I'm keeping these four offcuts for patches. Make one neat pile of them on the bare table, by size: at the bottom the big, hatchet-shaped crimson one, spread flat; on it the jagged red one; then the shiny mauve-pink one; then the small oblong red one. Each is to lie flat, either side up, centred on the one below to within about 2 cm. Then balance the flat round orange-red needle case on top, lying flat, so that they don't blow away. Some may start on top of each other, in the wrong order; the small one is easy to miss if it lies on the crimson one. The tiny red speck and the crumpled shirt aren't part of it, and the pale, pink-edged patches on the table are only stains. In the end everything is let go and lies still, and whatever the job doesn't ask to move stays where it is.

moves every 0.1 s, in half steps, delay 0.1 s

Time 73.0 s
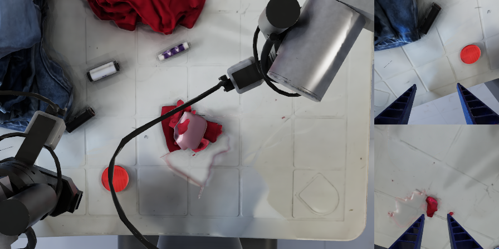C594 R539700268500600499452500588035e582598231 L443683215500600499594499467064e384591203

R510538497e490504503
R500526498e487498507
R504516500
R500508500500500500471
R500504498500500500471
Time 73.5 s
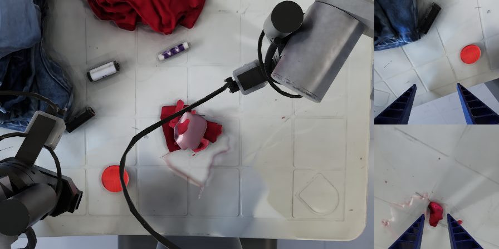C594 R541706267500600499453501588022e581600230 L443683215500600499594499467064e384591203

R500502498500500500484
R500502498500500500488
R500502498500500500488
R502502498500500500489
R502484498
R502466498
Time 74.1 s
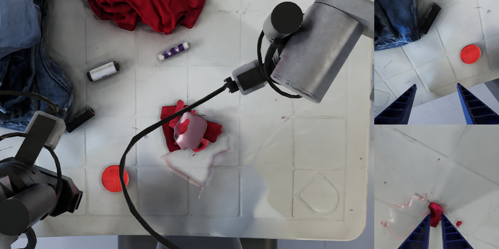C594 R541705267500600499453501588018e581598231 L443683215500600499594499467064e384591203

R486444495
R473434488e507456515
R477458492e501468512
R494486500
hold
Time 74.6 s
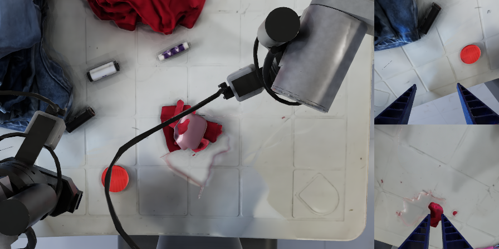C594 R538695265500600499453501588018e583593232 L443683215500600499594499467064e384591203

hold
hold
R479490486
R460482469
R443482459
R443488458
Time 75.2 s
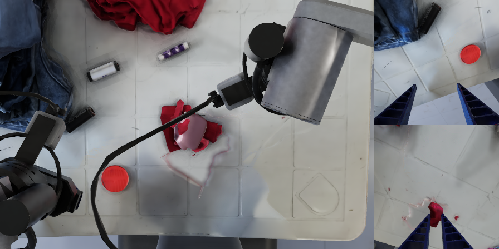C594 R532693260500600499454501589018e581593233 L443683215500600499594499467064e384591203

R445490460
R447494460
R443496458
R447498458
R447502460
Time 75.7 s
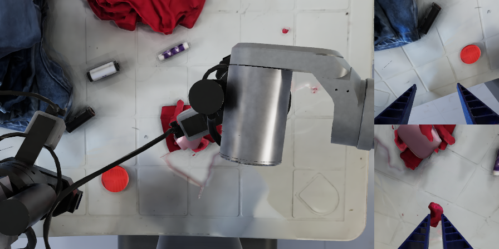C594 R518691249500600499453501589018e573596235 L443683215500600499594499467064e384591203

R445508458
R447508460
R449514460
R449520460e455536490
R462518467e467532489
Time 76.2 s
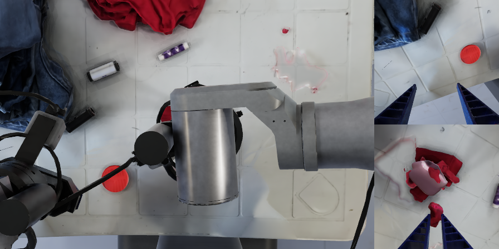C594 R504695238500600500453500588018e562601235 L443683215500600499594499467064e384591203

R468524473
R468532477
R481530483
R496524496
R502516500
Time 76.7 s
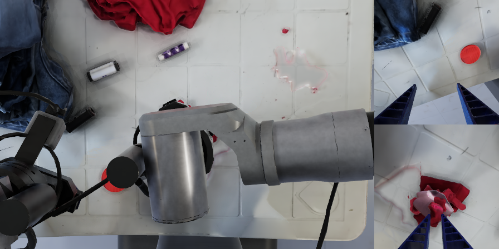C594 R499701234500600499453500588018e556607233 L443683215500600499594499467064e384591203

R500510498
R498506500502500500516
R498502500502500500516
R498500498500498500511
hold
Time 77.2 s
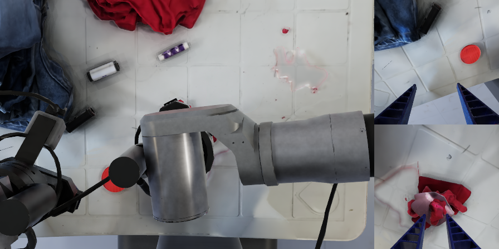C594 R499702234500600500453500588032e556607233 L443683215500600499594499467064e384591203

hold
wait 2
R500480500
R500460500
R510444503
R526440502
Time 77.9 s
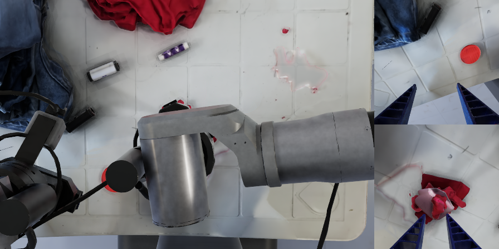C594 R501694233500600500453500588032e557605234 L443683215500600499594499467064e384591203

R518464503
R502488502
hold
hold
R514494501500510502500 L522506496
R530490500500518502500 L543510491502500502500
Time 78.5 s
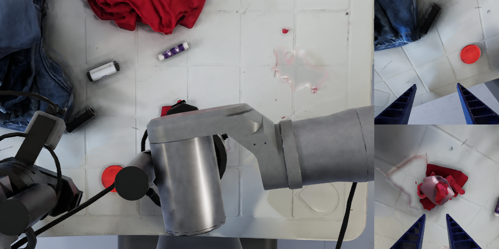C594 R503690234500600500455500589032e562602235 L444683214500600499594500467064e386594204

R542492499500522500500 L555522486
R546492498500526500500 L559532487
R546494500500524500500 L553532486
R548496500500524500500 L549538488
R552498498500528500500 L549546490500502504500
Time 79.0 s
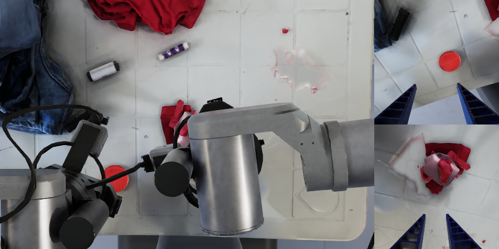C594 R515689234500600500476500597032e573600233 L459691211500600501594500467064e396607209

R544500497500522500500 L537540489
R550500498500524500500 L516518495
R562498499500534502500 L500504500
R570500499500536500500
R568500499500536500500e563498461
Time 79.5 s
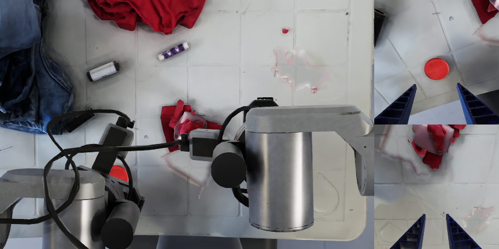C594 R530688234500600501504499600032e587598227 L464696210498600500594502466064e403613211

R568500499500536500500e562496457
R564502497498534500500
R540500499500520502500
R532500498500516502500
R532500498500518500500
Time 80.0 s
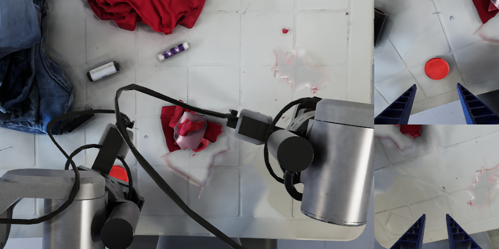C594 R544688234499600500528500596032e599596220 L464696210498600500594502466064e403613211

R532502498500518500500
R524502498500514500500
R514500497498506500500
R510500499498504500500 Le499492508
R514500501500508500500 Le499490510
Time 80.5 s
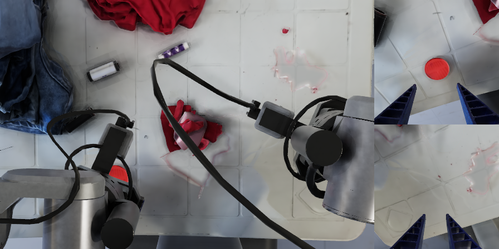C594 R550688234500600500539500592032e603594216 L464696210498600500594502466064e403613211

R514502499500508500500
R512500499500506500500
R510500499500506500500
R512500499500506500500
R510500499500506500500
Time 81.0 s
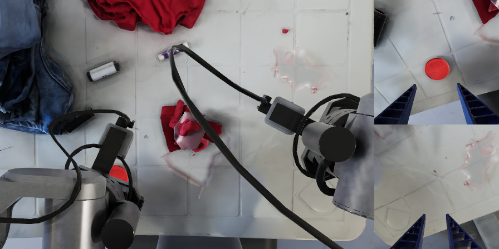C594 R553688234500600500543500590032e605593215 L464696210498600500594502466064e403613212

R506500498
hold
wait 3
L500530500
L500560500502498498500
L496544496
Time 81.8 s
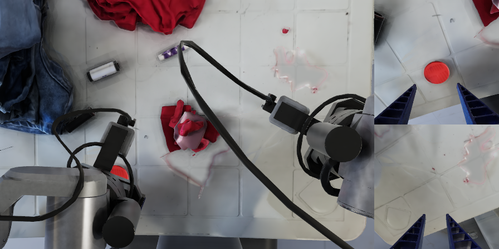C594 R554688234500600500545500589032e605593214 L464701211499600501594501467064e403613211

L496528494
L502528500
L498526496
L498518498
L500508498500502500471
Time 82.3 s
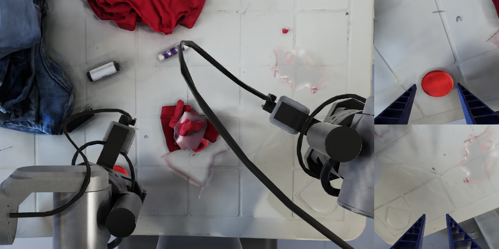C594 R554688234500600500545500589032e605593214 L463708210499600501594502467058e404616209

L502502498500502500471
L502500498498500500484
L502500498498500500487
L502502500500500500487
L502502500500500500487
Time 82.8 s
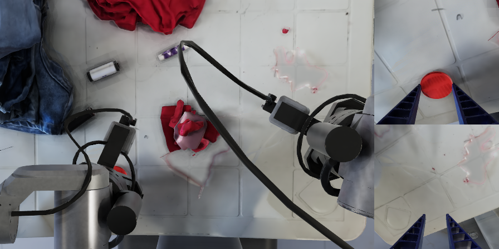C594 R554688234500600500545500589032e605593214 L464708210499600500594501466049e404616209

L500482500
L500464500
L515446511e501494508
L527438518e513496517
L523460514
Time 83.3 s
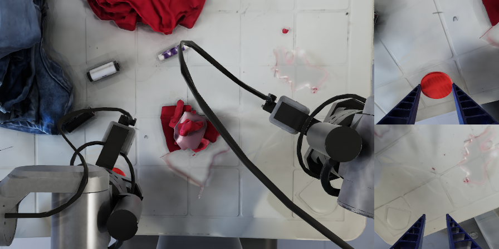C594 R554688234500600500545500589032e605593214 L465698211498600500594502467049e405615211

L509486509
hold
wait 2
L519486514
L538472525
L551474540
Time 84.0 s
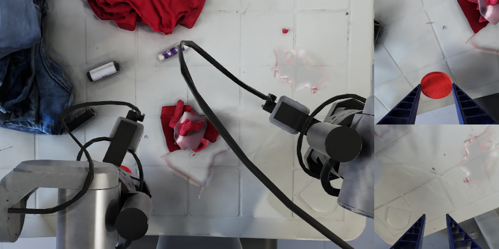C594 R554688234500600500545500589032e605593214 L470694214499600500594501466049e409615215

L555484544
L549488540
L551494540e547488536
L555500542e553486536
L549502542502500498490
